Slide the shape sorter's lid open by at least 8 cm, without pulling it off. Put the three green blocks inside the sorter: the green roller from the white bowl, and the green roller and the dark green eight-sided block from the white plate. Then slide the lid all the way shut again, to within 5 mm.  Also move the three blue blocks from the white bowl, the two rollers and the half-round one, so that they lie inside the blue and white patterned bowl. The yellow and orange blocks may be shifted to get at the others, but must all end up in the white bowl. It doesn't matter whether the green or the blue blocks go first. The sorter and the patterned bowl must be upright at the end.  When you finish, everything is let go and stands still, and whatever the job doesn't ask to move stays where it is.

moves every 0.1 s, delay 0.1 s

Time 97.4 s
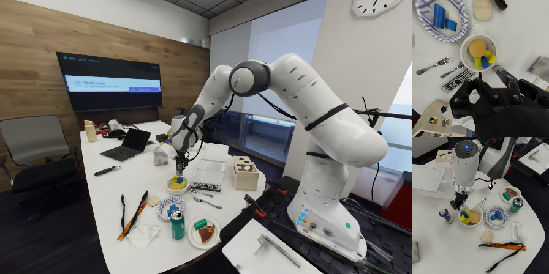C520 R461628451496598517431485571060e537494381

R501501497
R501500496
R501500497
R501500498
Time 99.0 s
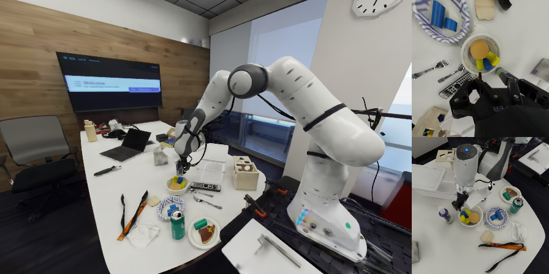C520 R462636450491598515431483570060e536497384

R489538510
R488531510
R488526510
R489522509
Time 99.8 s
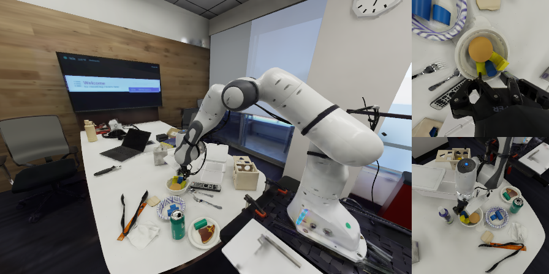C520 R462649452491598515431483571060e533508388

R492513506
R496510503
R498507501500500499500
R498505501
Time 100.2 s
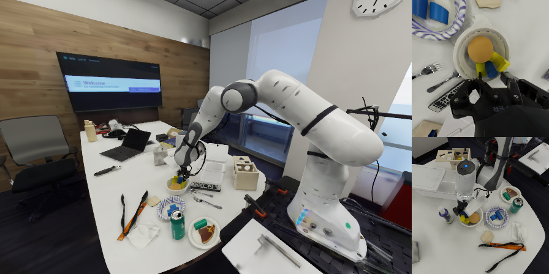C520 R461651452491598515432483571060e532509388

R498504501
R498504501
R498504501
R498504501
R498504501
R498504501
R498504501
R498503501
R498502501
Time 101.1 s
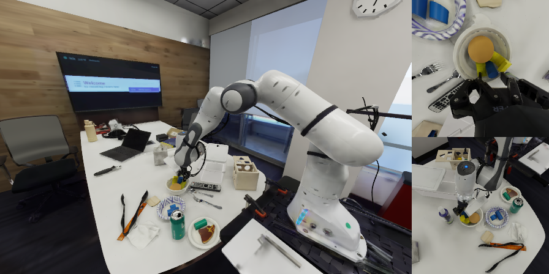C520 R461652452491598515432483571060e532510388

R498501501
hold
hold
hold
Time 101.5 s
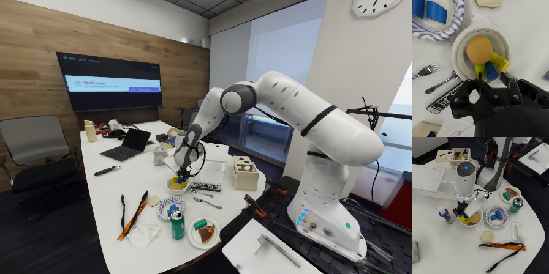C520 R461652453491598515431483571060e532511388

hold
hold
hold
hold
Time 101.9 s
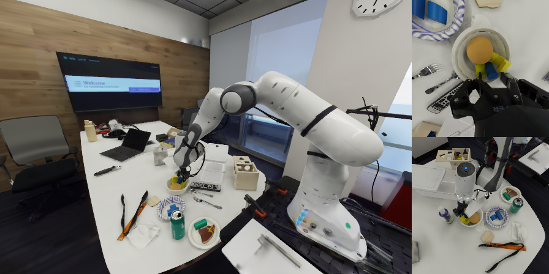C520 R461652452492599515431483571060e532511388

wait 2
R501499500501500500460
R501499500501500500460
R501500500500501500460
R501500499500501500460
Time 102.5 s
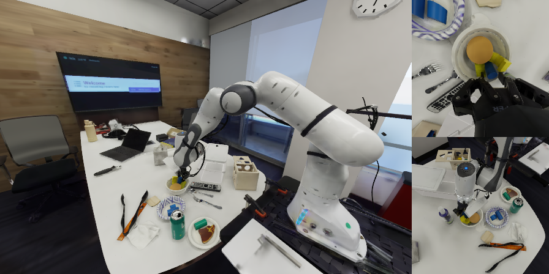C520 R461652453492598516431483570044e532511388

R501500499500501500460
R502500499500500500469
R502500499500500500470
R502500499500500500470
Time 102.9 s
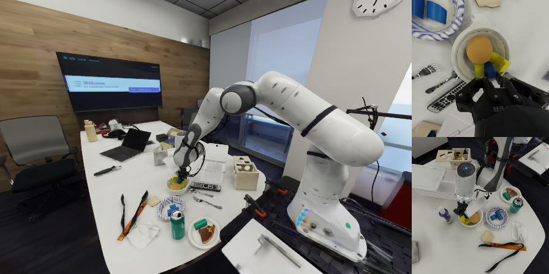C520 R461652453492598516431483571030e532511388

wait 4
R508490499
R515479498499499499490
R517470499
R515461500500499499490
R510448500
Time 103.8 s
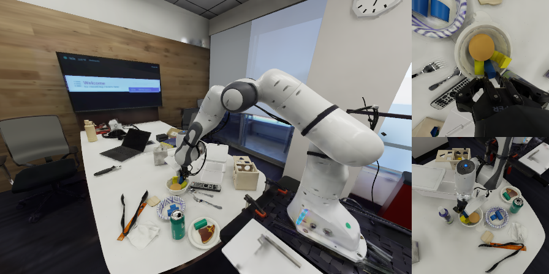C520 R464649453493599516432484572030e533507387

R507439498
R502438498500498500490
R498441499
R499459499
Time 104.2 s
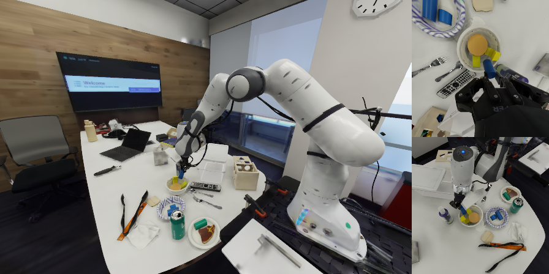C520 R464635454492598517433482572030e536498385

R501476498499497499490
R503489498499497499490
R504495499500497499490
R503496499500497499490
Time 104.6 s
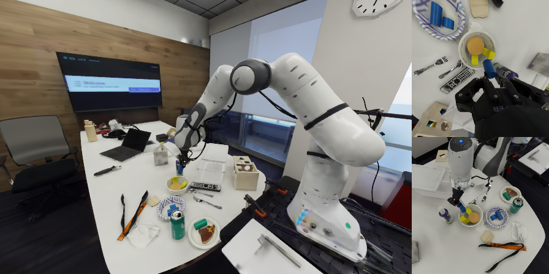C520 R463628454492598516434483573030e539493384

R501495500500497499490
R500494501500497500490
R500494501
R501495501
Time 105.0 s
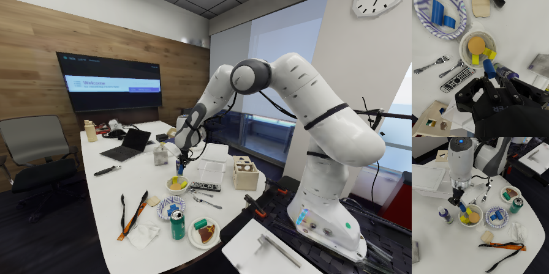C520 R464628454492598516432483571030e539493383

R501498500
hold
hold
hold
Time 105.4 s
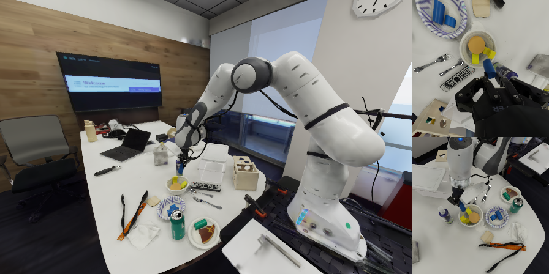C520 R464627454492598516431483571030e539492383

hold
R498501499
hold
hold
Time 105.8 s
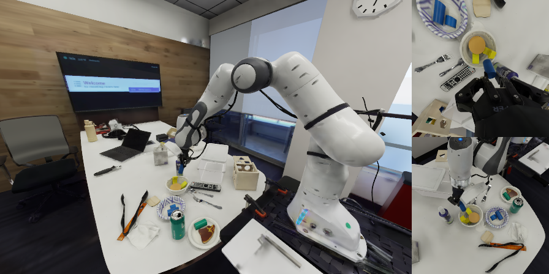C520 R464627454492598516431483571030e540492384

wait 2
R500487494499500500490
R502474487498499500490
R494473476494497499490
R488476467491495498490
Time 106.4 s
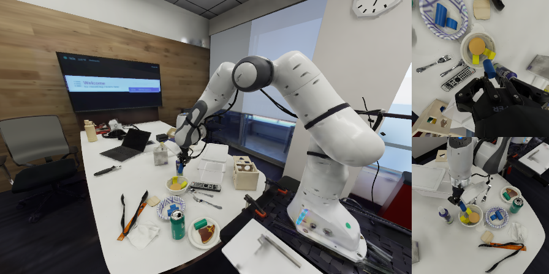C520 R463624453492599514431484571030e540491383

R484487460488494498490
R482497459486493498490
R482504459485493499490
R481506460485494499490
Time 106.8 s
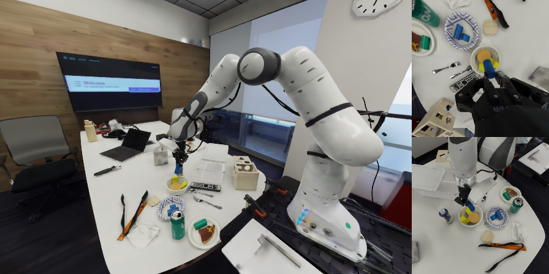C520 R460619440494600503426494567030e543487382

R480506460485494499490
R479505459485494499490
R478506459484494499490
R477508459484494500490
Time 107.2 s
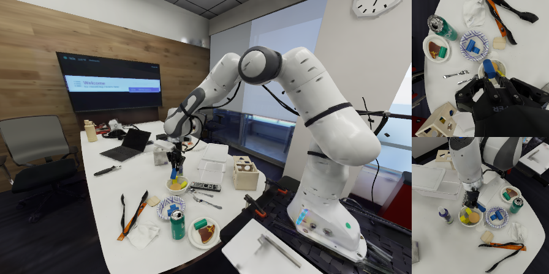C520 R456618427497599488421505560030e543487383

R477510460484494500490
R477511460484494499490
R477517460484494499490
R476521461484494499490
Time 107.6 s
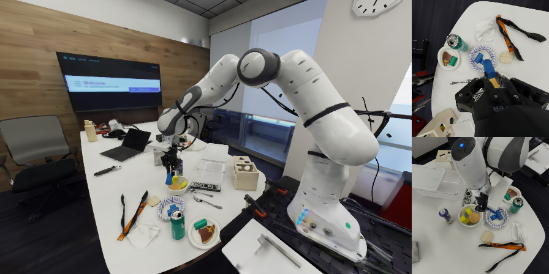C520 R453618413501596474416515552030e542490384

R477533467488497500490
R478542473492499501490
R482550482495501501490
R485554489498501501490
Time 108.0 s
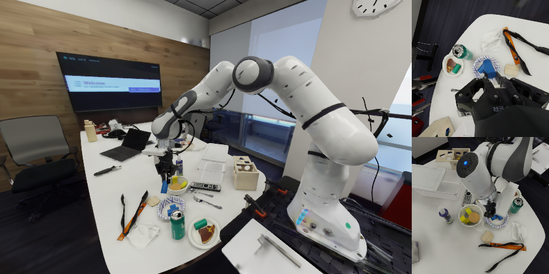C520 R449624403504593464413521545030e538496386

R485555497
R486553500500502502490
R486545502500503502490
R486540502500503502490
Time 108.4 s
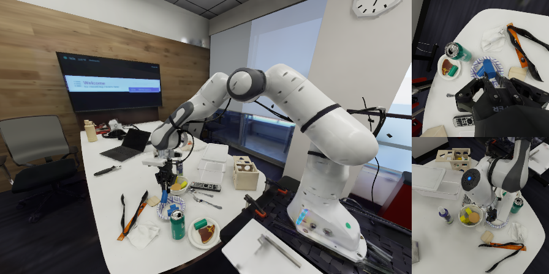C520 R449636401505593463413522544030e535503388

R486534502500503502490
R487530502501502502490
R488527501501502502490
R488525501501502502490
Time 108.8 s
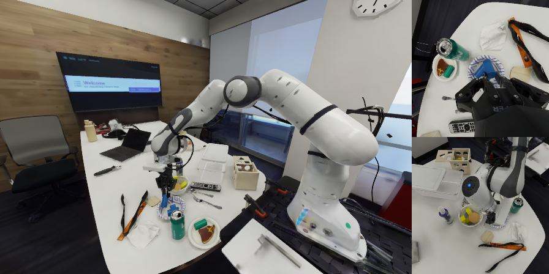C520 R449644401505592462413523545030e533509389

R489524501501502502490
R492519500501503502514
R495515499501503501513
R497512498500503501512
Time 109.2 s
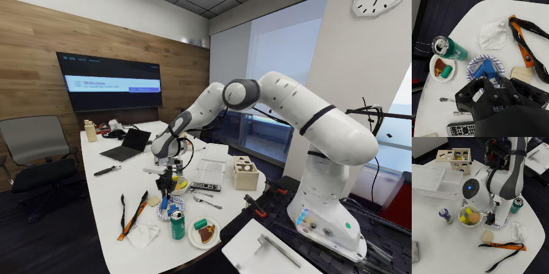C520 R448646401505592462413523545032e532511389

R496511498500503501507
R496511498500503501500
R496511498500503501500
R496511498500503501500
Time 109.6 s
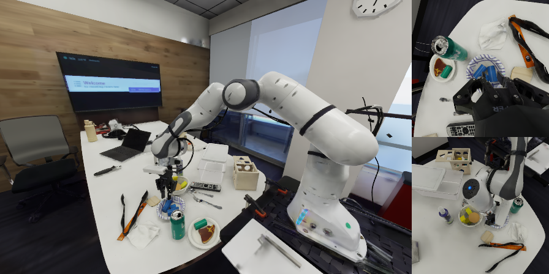C520 R448646401505592462413523545042e532511389

R497511498500503501500
R497511499
R498509501
R499506502
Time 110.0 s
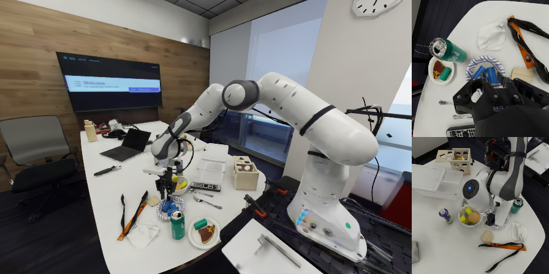C520 R448648400503592461414522547042e532511389

R499502502
R499499502
R498498502
R499498502
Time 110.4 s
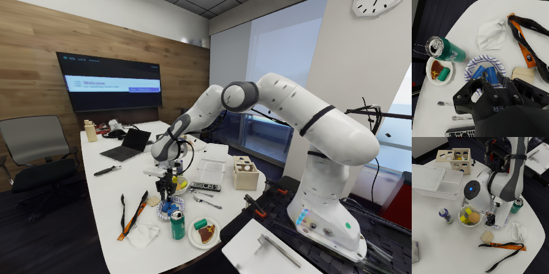C520 R448649400503593462414522547042e531512388

R499498501
hold
hold
hold
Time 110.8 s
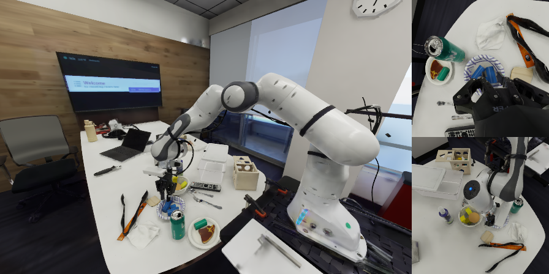C520 R447649401502593462414521547042e531512388

hold
R505486502
R508472505499501499500
R513462503501501499500
R519455500502502499500
R532460490505506498500
R543467482507509498500
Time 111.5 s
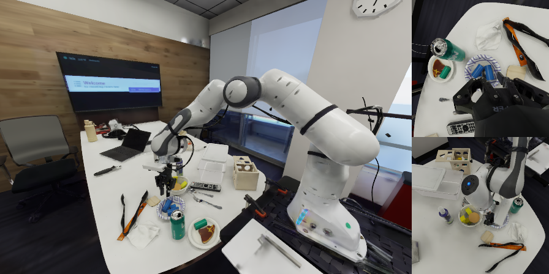C520 R447641403501593464414519548042e533507387

R551476477510512498500
R556482474512514498500
R558485473512514499500
R558485474513515499500
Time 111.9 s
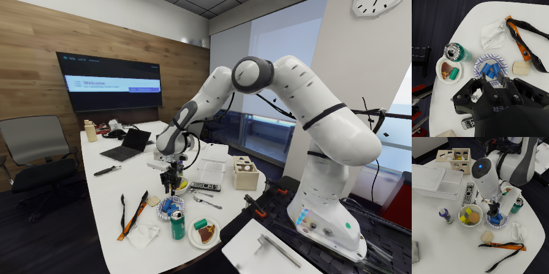C520 R456636398498596472420516557042e537494382

R558484475513514499500
R558483476513514500500
R556482475512514500500
R556482475512514500500
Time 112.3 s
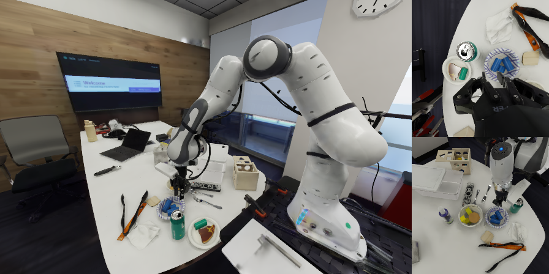C520 R469635392496599484428509569042e542483373

R554482475512514501500
R553482475512514501500
R553483474511513501500
R551484474511512501500
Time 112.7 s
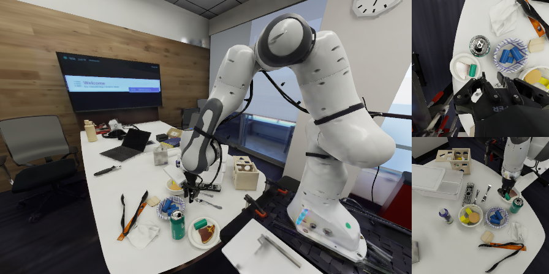C520 R482633386495600496438500579042e546476362

R539486480508509501500
R534493483507508502500
R529500486506507502500
R527504489506506501500
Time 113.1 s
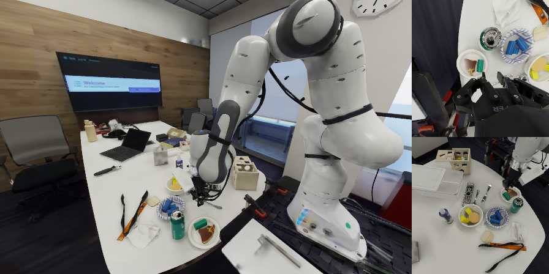C520 R491631380495600505447493584042e549472353

R523505489505505501500
R516508491503503501500
R511510494
R508512497
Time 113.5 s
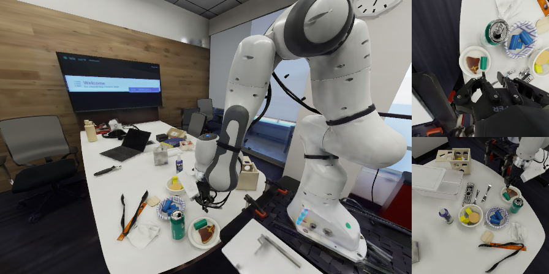C520 R497633378495599510451489586042e549472348

R506512497
R505513495
R504513495499500500500
R502512494
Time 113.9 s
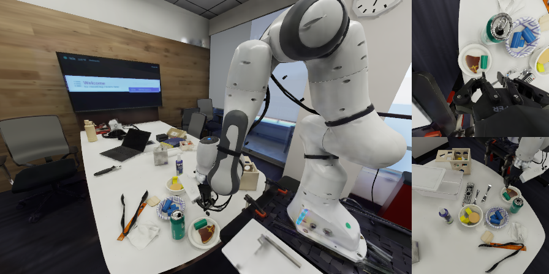C520 R498636378495599511451488586042e547474348

R501508495
R499506495
R498504495
R498503495
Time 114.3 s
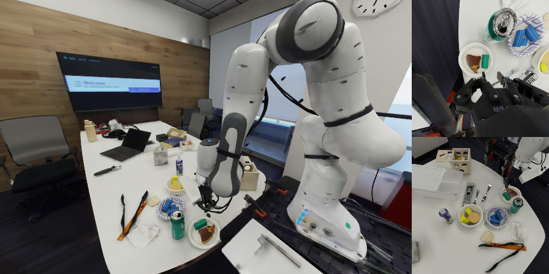C520 R499637378496599511451489586042e546475349

R498503495
R499503495
R499503496
R500502497
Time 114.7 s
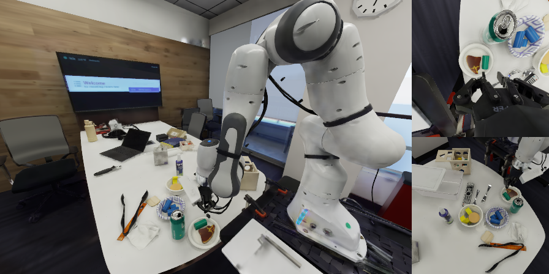C520 R498638377496599510451489586042e546475349

hold
hold
hold
hold
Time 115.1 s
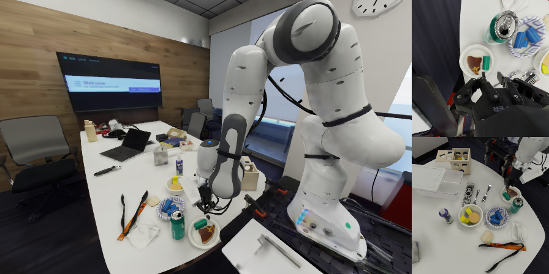C520 R498638377495599510451489586042e545475350

hold
R498509501500501501500
R494519502500503501500
R495526502499504501500
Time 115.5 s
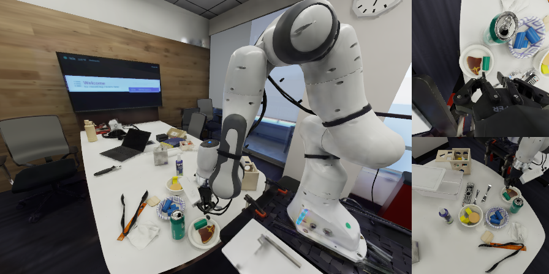C520 R498639377495599510451489587042e544476350

R495530503499504500500
R495535504
R495539505500501500500
R495530503
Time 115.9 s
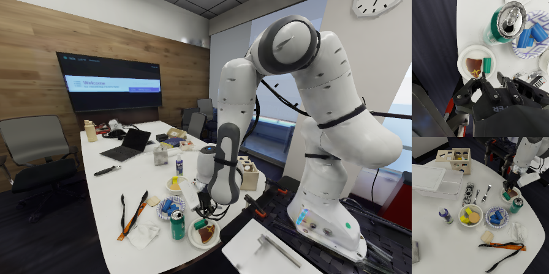C520 R497646377494599509454490588042e539482354

R496530503
R495528503
R495523503
R496522503
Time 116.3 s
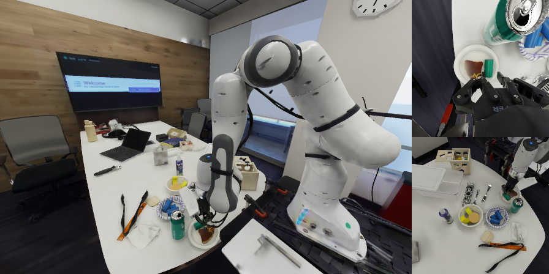C520 R497654378494599509454490588042e533489356

R497519503
R497517503
R497513503
R498511503
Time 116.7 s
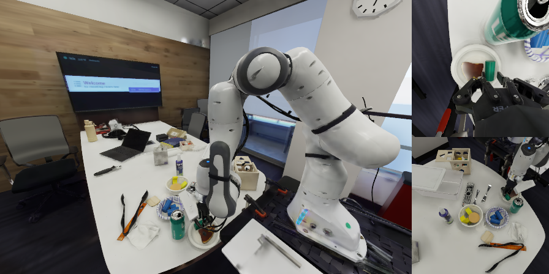C520 R497660378494599509454490588042e530494357

R498511503
R499509503
R501505502
R505502501500499498500
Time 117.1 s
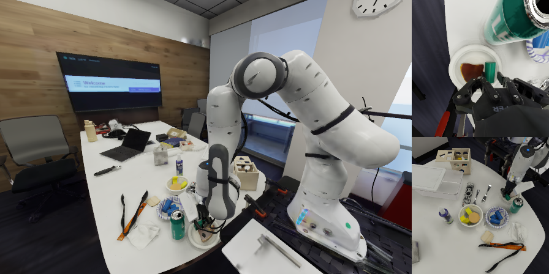C520 R496661378494599509455489589042e529496358

R505502501
R505502501
R505502501
R505502501
R505502501
R505502501
R505502501
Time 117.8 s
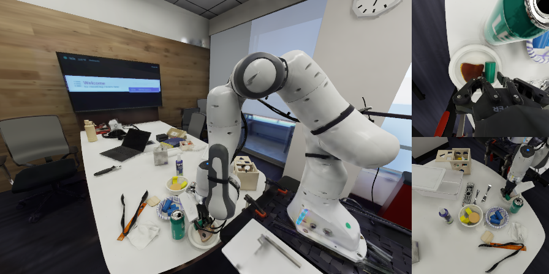C520 R496661378494599509454489588042e529496358

R505502500
R504502500
R503502499
R503502499
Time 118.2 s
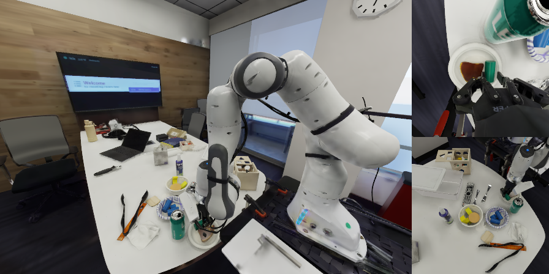C520 R497662379495599509454490588042e529496358

R503502499
R502501499
R502501499
R502501499
R502501499
R502501499
R502501499
R502501499
R502501499500500499460
R502501499500500499460
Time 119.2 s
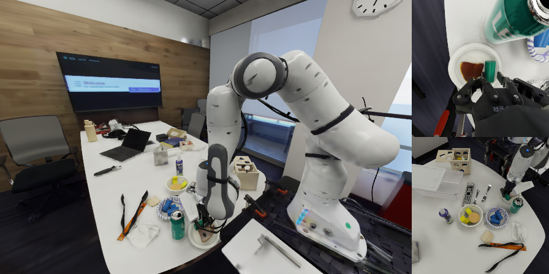C520 R497662379495599509454490588041e529496358

R502501499500500500460
R501501500501500500469
R501501500501500500470
R501501500501500500470
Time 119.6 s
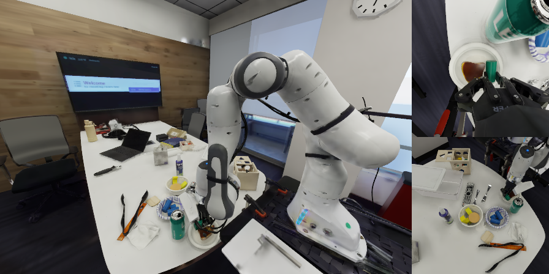C520 R497662378496600509454490588029e529496358

R501501500501500500470
hold
hold
hold
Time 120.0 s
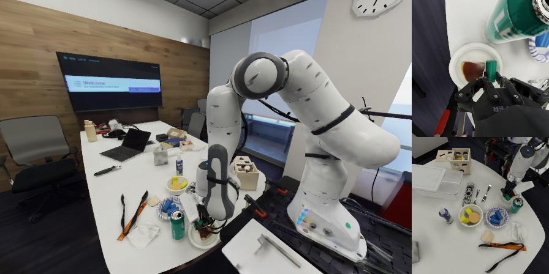C520 R497662378496599509453490588029e529496357

hold
R505488499
R509476498
R509464497
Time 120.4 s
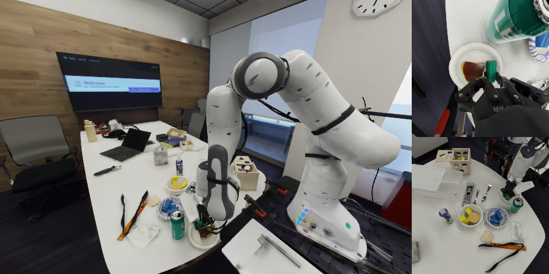C520 R498662378496599510453490588029e529495356

R507454496
R500435495
R496420494
R494408494498500502490
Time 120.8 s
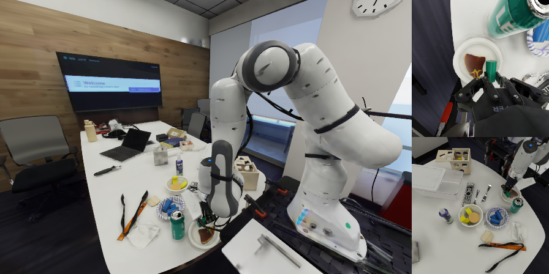C520 R501655378498599511453489588029e533489353

R496424493497500502490
R499422491496499503490
R507432500496498502490
R513437510496496502490
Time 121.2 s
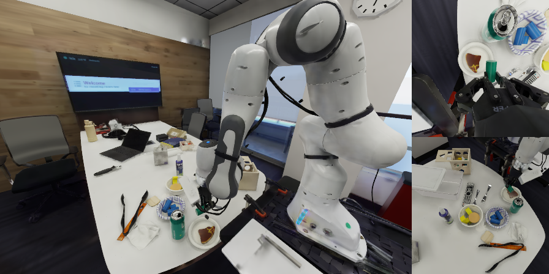C520 R499636378498599511453489588029e547475347

R520450519496492502490
R526462525496489502490
R529473529496487502490
R530479530496486501490
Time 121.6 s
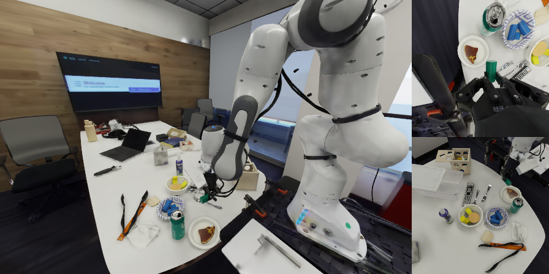C520 R505626385498599510448490585029e557466349

R527481531496486501490
R525482532496485502490
R523482532496485502490
R523482531496485502490
